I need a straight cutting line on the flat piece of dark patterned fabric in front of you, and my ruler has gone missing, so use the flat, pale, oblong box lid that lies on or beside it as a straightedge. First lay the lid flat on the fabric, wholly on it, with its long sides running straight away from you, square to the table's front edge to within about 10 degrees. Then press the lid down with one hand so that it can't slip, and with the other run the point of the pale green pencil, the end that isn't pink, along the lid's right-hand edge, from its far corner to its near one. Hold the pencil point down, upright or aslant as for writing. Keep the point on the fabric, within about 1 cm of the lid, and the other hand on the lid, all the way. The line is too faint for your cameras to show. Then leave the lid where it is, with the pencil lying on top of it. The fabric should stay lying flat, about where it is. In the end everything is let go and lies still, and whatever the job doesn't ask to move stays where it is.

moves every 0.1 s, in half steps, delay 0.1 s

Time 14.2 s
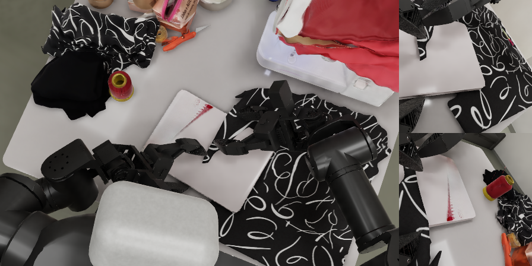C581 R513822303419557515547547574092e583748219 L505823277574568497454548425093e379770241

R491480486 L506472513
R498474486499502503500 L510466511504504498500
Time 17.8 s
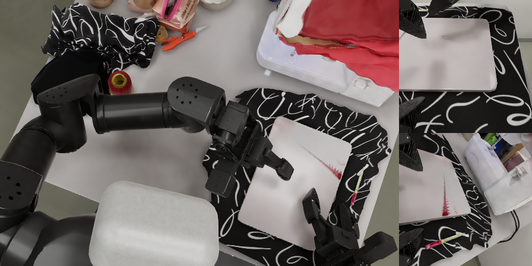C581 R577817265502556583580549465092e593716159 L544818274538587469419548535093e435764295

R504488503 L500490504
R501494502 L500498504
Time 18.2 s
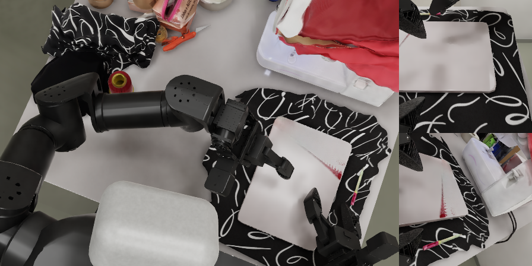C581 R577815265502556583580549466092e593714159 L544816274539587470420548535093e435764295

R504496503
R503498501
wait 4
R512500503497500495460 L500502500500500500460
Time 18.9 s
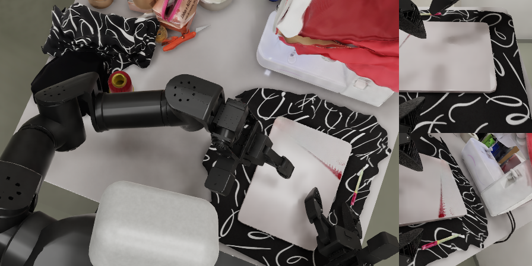C581 R577815265502556583580549466092e593714159 L544816274539587470419548535093e435764295

R524502504497500488460 L500502500500500500460
R543502511494500472460 L500500500500500500460
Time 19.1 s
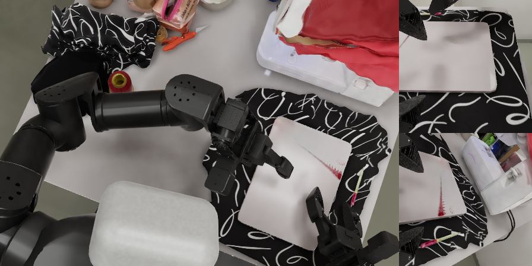C581 R579815265503557582581547465080e593714160 L544816274539587470419548535080e435764295

R559504512490498460460 L499500498500500500460
R560504516491498458475 L499500498499500498460
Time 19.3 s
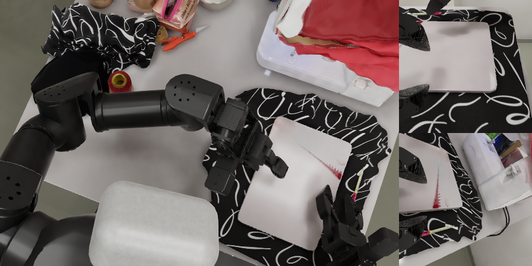C581 R584816266510559580586535464051e593714160 L544816274539587470419548535051e435764295

R560508516492498455485 L500500500499500498460
R549514515494498463494 L499500498500500500467
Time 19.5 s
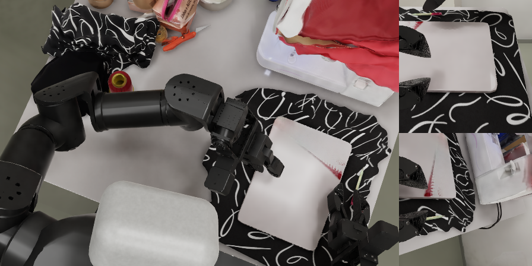C581 R590816267519559578591520463034e593715160 L544816275539587470420548534026e434764295

R542518514494500472500 L499500498500500500482e500492509
R528516509496500482500 L501500497500500500495e500490509
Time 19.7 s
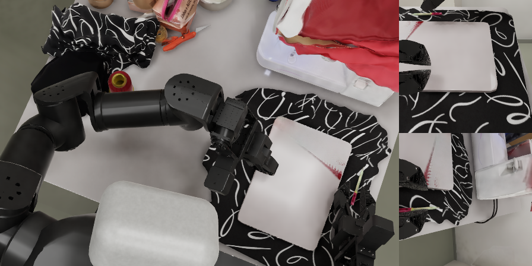C581 R595818268526558577593507464032e593718161 L544816275539587470420549534003e434763296

R517512508499500489500
R510508502
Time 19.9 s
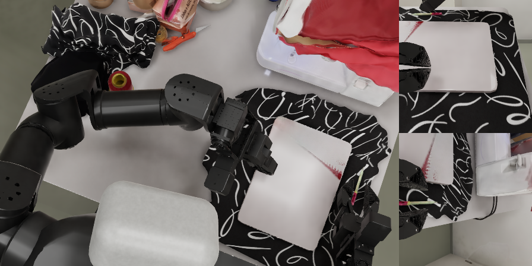C581 R598819269529557577593502464032e593720161 L544816275539587470419548534000e434763296

R503504501
hold
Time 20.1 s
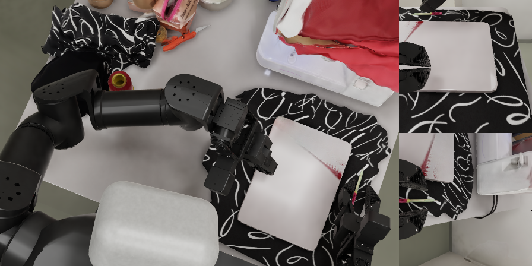C581 R598820269530557576593501463032e593721161 L544816275539587470419548534000e434763296

hold
hold
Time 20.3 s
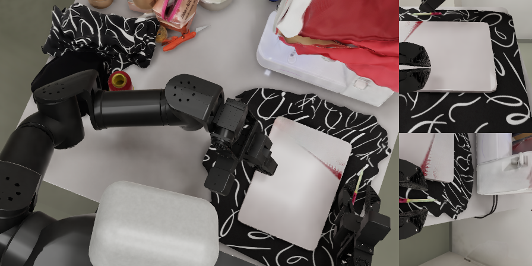C581 R598820269530557576593501463032e593721161 L544816274539587470420548534000e434763296

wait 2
R500504500500500500491
R500510500500500500491
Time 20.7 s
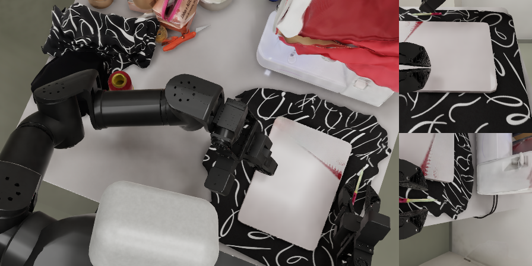C581 R599820269530557576593500463031e593721161 L544816274539587470420548534000e434763297

R500512500500500500493
R499514498
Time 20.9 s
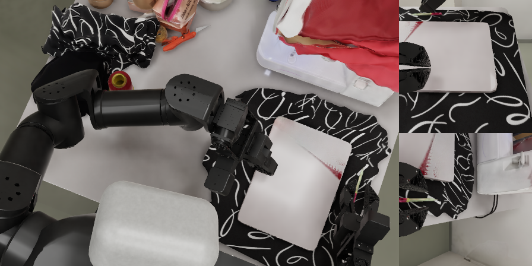C581 R599821270530557576593500463025e593722162 L544816274539587470419548534000e434763297

R499510498
R499510498
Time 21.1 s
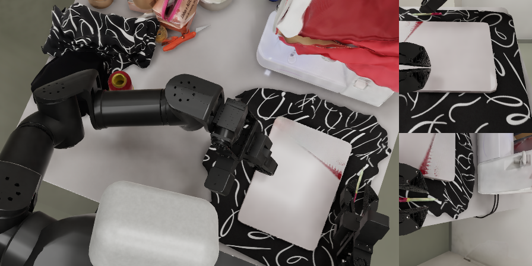C581 R599822270530557577593500463023e593723162 L544816274539587470419548534000e434763297

R497512499
R497514499
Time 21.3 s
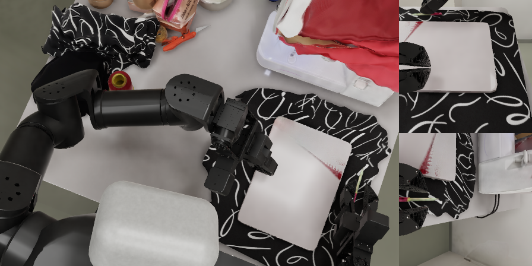C581 R599822270530557577593500463023e593724162 L544816274539587470419548534000e434763297

R496512497
R498512496
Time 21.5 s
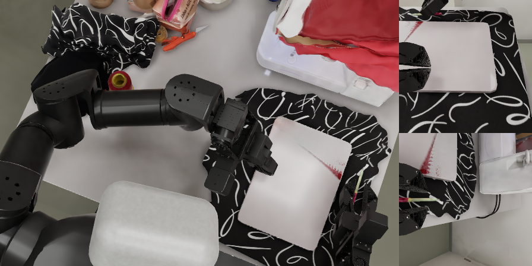C581 R599823270530557577593500463023e592725162 L544816274539587470419548534000e434763297

R498512496
R496514497
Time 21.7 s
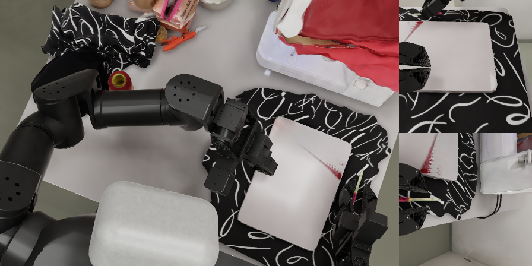C581 R599824270530557577593500463023e592726162 L544816274539587470419548534000e434763297

R496514497
R496514497
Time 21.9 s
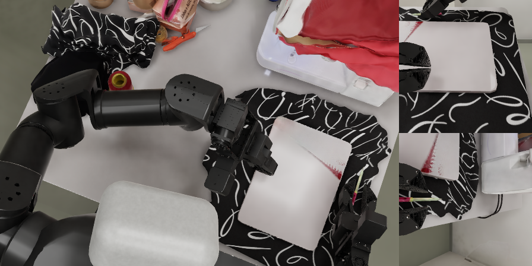C581 R599825270530557577593500463023e592727162 L544816274539587470419548534000e434763297

R498512496
R498512496
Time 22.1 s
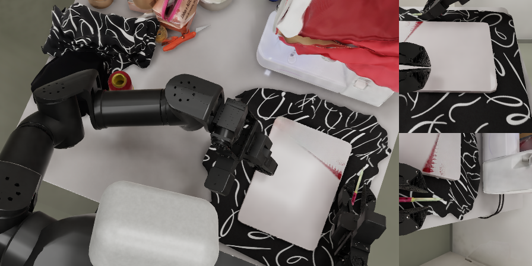C581 R599826270530557577593500463023e592727162 L544816274539587470419548534000e434763297

R500500500
R500500500
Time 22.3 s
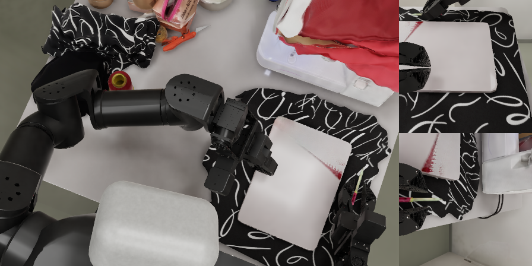C581 R599826270530556577593500463023e592728162 L544816274539587470419548534000e434763297

hold
hold
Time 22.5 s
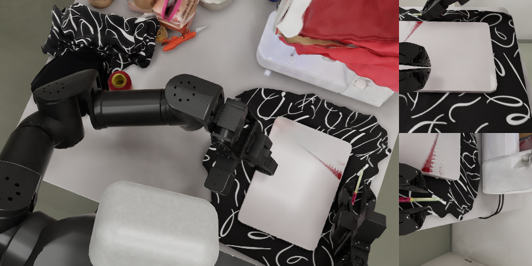C581 R599826270530557577593500463023e592728162 L544816274539587470419548534000e434763297

R499500498
hold
R499498498502500499476
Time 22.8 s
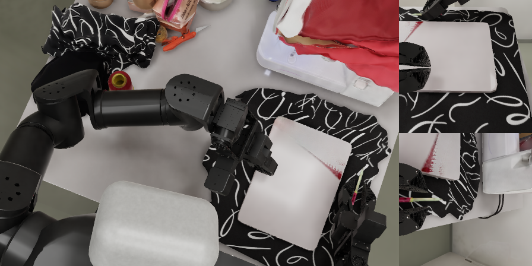C581 R599826270530557577593500463023e592728162 L544816274539587470419548534000e434763297

R499500498502500499476
R499502498500500500483
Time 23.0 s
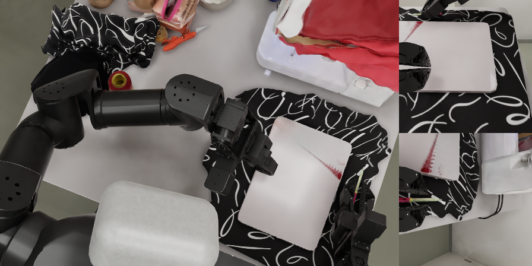C581 R599826271530556577593500463010e592728162 L544816274539587470419548534000e434763297

hold
hold
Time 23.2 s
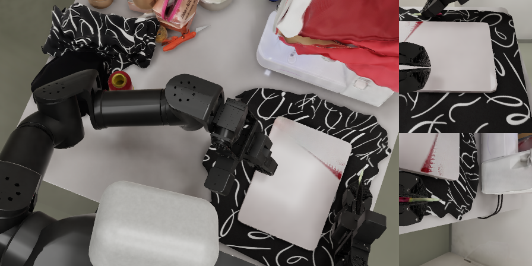C581 R599826271530556577593500463004e592728162 L544816274539587470419548534000e434763297

hold
hold
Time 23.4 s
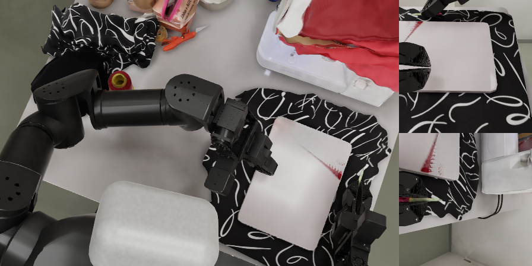C581 R599826270530556577593500463004e592728162 L544816274539587470419548534000e434763297

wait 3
R500486500499498498496
R502474499497496495496
R506462499486480480496
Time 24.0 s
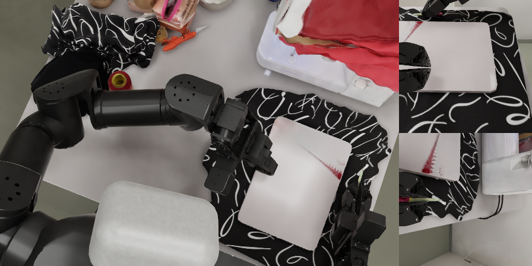C581 R599825269530557576593498464004e592725162 L544816274539587470419548534000e434763297

R512454503479466466496
R519444511478460457496
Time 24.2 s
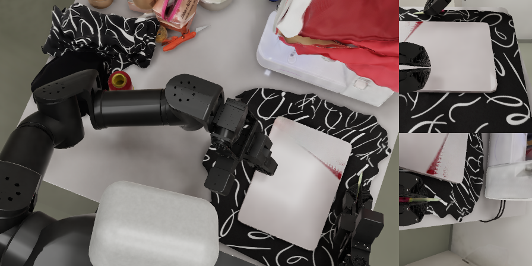C581 R599823268528560575596489473004e593721162 L544816274539587470419548534000e434763297

R515448513475458456496
R512448521475456456496
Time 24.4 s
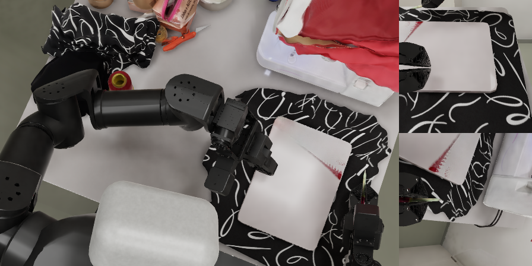C581 R600820268526564573596472490004e594715162 L544816274539587470419548534000e434763297

R511448524475458456496
R509452529478458457496
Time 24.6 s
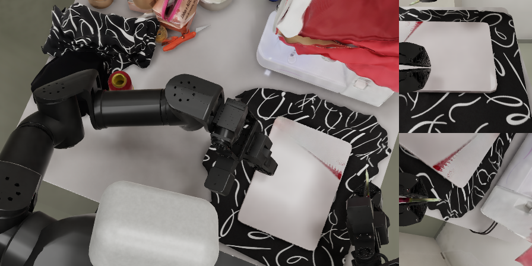C581 R602816269525567569590458509004e594712162 L544816274539587470419548534000e434763297

R505454533478456457496 Le500492509
R503460534475458456496 Le498490510
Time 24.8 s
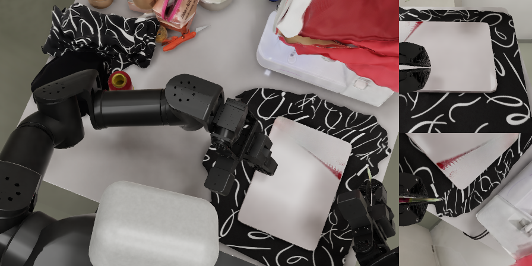C581 R603813270525570566580446527004e595711162 L544816274539587470420549534000e434762297

R495464542476458458496
R491470546477458460496 L505502497
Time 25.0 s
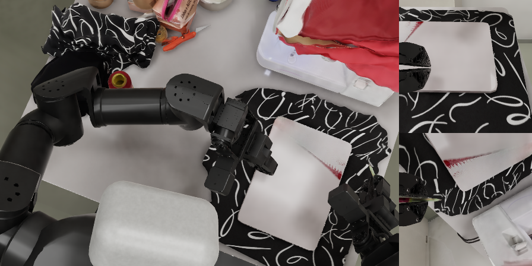C581 R603809274527574562560437549004e595715164 L544816275539587470419548534000e434762298

R489476543476458458496 L512502497
R486482542476458458496 L527510492
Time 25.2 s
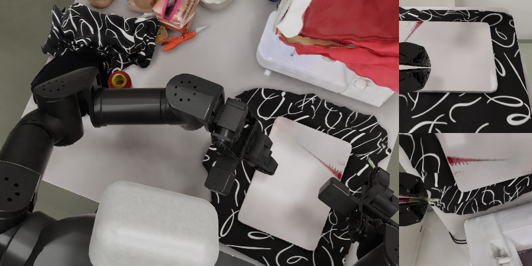C581 R603808277528575560547435560004e595719166 L544816275539587470419548534000e435762297

R485490538474458459496 L541516489
R488498536474458459496 L533524491
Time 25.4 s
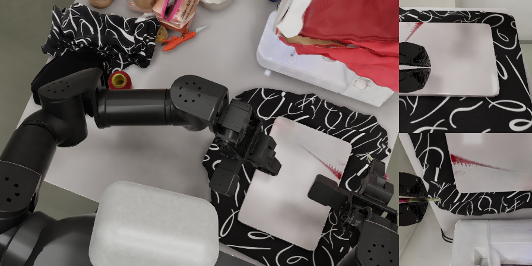C581 R602806281531576557526436572004e595724169 L547817274539587470419548534000e437762297

R490502536473458457496 L520526495
R491510533471460458496e495540531 L506522499
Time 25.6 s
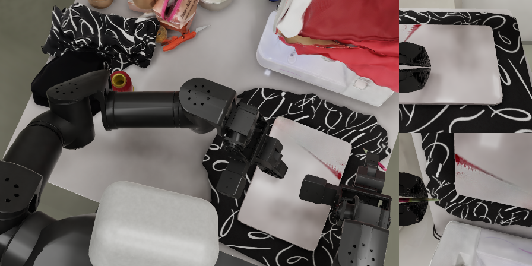C581 R601806284534577554505441581004e595728172 L550819273540587470420549534000e440762296

R490514531474460459496e495538531 L502514499
R496518524480468467496 L502512499e502490510
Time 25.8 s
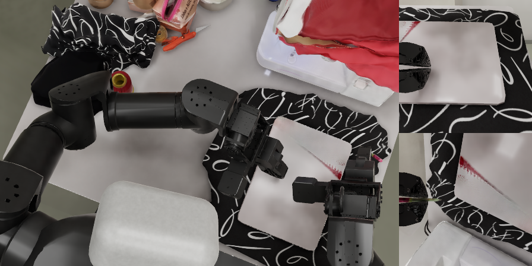C581 R599808287538577552483451585004e595732175 L551821273539587470419548534000e441762296

R498522514484476475496 L501516497e502488510
R500520509491488486496 L499518503
